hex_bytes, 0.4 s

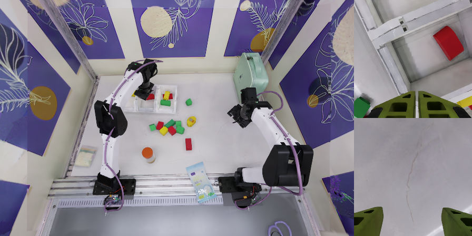R 303 737 429, 2 93 37, 70 25 -67, 51. L -192 715 565, -17 96 21, 43 -12 90, 0. Camera 853, -1 86 51, 100 1 0

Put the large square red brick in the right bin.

8097FE8028118077FC75489B8CD82D7A888763DFFF
